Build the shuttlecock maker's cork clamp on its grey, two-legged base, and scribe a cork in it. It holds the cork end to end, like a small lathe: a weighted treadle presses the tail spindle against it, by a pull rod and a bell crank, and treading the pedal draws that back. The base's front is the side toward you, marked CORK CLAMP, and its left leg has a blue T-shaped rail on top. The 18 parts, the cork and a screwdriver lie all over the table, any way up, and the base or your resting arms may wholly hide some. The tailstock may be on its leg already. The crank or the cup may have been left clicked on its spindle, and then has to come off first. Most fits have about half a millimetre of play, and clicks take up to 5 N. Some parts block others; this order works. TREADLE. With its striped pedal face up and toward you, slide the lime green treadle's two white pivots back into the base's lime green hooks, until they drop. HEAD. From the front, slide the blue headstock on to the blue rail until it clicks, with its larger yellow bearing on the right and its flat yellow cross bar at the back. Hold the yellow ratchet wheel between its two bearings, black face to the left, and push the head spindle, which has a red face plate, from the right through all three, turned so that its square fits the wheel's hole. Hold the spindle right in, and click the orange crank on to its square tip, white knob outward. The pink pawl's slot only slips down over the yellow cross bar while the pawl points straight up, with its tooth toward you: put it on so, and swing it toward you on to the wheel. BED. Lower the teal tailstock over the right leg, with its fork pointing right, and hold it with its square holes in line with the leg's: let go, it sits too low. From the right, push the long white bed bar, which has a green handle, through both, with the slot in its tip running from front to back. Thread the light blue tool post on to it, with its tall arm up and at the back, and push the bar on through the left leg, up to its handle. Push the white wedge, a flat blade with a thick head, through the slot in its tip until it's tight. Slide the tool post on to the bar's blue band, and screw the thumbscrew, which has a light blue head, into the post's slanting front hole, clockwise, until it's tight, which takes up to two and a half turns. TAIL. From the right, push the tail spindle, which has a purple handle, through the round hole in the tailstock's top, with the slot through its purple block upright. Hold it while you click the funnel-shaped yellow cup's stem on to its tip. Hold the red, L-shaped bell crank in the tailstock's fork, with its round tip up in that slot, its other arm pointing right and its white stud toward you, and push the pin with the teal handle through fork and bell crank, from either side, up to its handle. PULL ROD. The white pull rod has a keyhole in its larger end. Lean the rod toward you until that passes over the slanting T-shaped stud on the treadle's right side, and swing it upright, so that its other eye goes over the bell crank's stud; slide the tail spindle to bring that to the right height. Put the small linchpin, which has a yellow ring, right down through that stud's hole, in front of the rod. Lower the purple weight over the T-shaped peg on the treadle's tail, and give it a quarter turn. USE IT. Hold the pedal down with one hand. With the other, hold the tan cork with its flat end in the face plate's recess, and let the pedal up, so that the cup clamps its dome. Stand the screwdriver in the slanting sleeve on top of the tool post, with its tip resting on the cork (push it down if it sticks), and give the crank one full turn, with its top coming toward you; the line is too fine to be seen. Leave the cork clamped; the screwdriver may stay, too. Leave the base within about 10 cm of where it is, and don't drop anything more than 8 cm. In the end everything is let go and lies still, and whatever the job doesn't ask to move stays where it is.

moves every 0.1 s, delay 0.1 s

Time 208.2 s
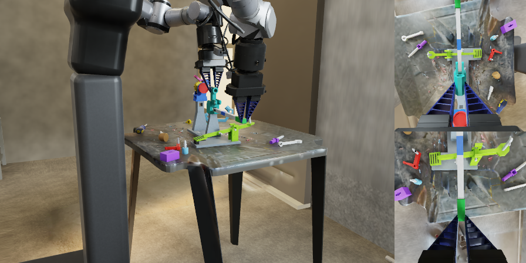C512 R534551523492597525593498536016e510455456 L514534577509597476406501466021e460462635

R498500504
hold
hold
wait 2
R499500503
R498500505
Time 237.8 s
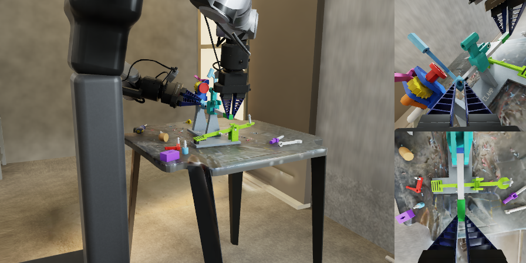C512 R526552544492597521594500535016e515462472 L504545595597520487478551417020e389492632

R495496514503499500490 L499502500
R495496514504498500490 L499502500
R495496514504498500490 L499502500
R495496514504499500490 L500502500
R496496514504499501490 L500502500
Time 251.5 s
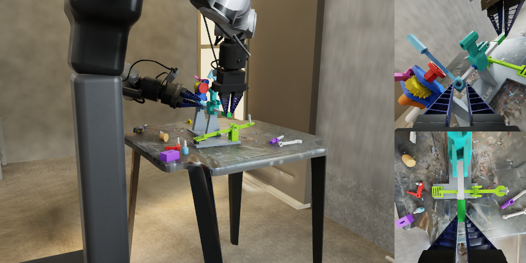C512 R525551549492597525593498536016e515463473 L504545596597521487478550416029e389491632

L484498501
L492499496491499501500
L495499496483497501500
L496499496482497502506
L496499496482497503506
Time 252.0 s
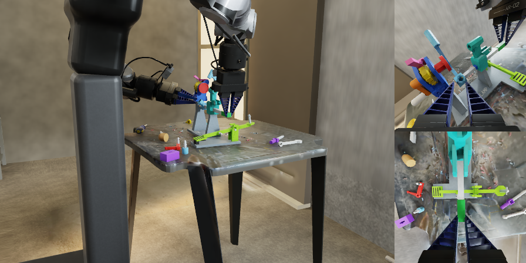C512 R525551548492597525593498536016e515463473 L499544597597520488482534408030e386489634

L497497496481497503505
L497498495482497503500
L497498495482497505500
L496498494482497506500
L497496495483496507500
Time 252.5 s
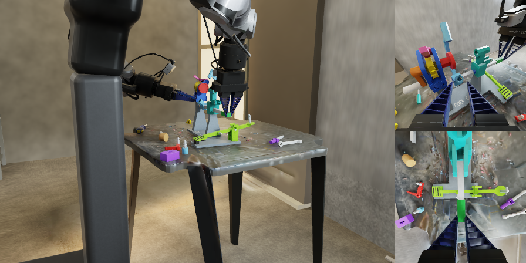C512 R525551548492597525593498536016e515463473 L498542596597522488488501401035e385487635

L497496495484496508500
L498494495486495510500
L498495494489494513500
L499492493493493514500
L500492492497493515500
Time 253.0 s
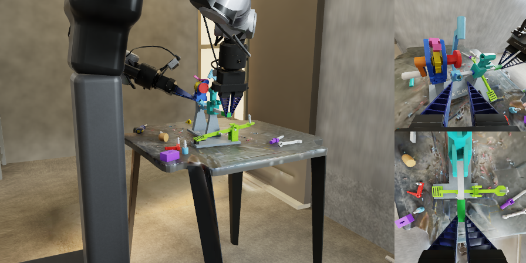C512 R525551548492597525593498536016e515463473 L497541596593537492500477403035e385485638

L500493491501493515500
L501493492503493515500
L501494492505493514500
L502494494507492513500
L502497494508491512500
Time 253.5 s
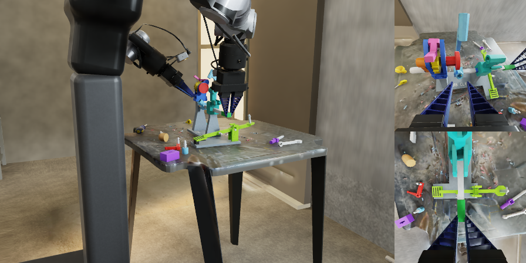C512 R525551548492597525593498536016e515463473 L497540595576564511524487404035e401490637

L503498496509491511500
L501501496505495507500
L501501497e502506490
Le495502496
hold
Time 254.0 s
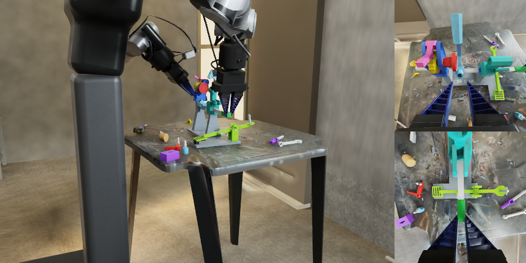C512 R525551548492597525593498536016e515463473 L497539594566571525535500406035e413499626

hold
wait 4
L504505501
L509511503499500501500
L507508504
L507505505
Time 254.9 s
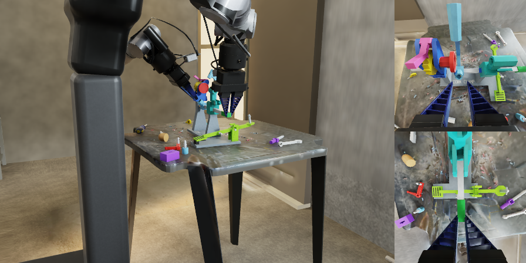C512 R525551548492597525593498536016e515463473 L499542594565572524534499406035e412499626

L508507503
L508508504e500502496
L505504503e499503495
L503504503
L504504502
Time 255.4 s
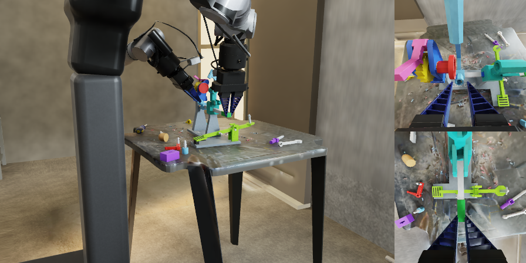C512 R525551548492597525593498536016e515463473 L502545596566572524534499406035e413499625

L504504502
L504503502
L504503502
L504503501
L504502501
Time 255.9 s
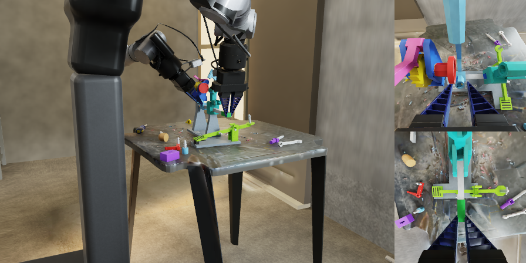C512 R525551548492597525593498536016e515463473 L504547597565572524535500406035e413499625

L502500501
hold
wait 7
R497500506
R495500512
R493500516
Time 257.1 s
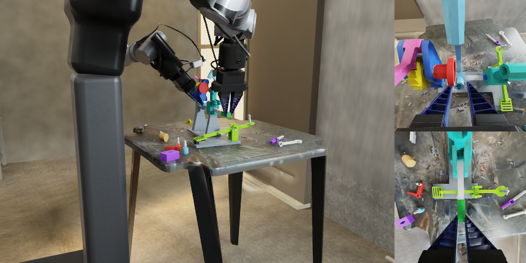C512 R524551549492597524593498536016e515463474 L504547597565572524535499406035e413499625

R494500515
R496500512
R498499508
R498499507
R497499508
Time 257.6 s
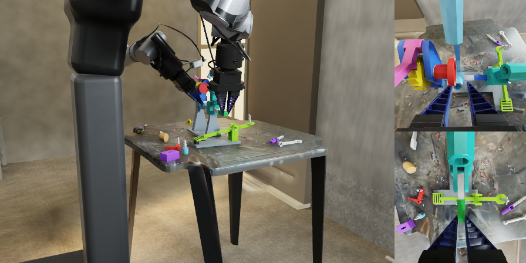C512 R522551554492597524593498536016e515465478 L504547597565572524535499406035e413499625

R497499508
R497499508
R497500509
R498500508
R498500506
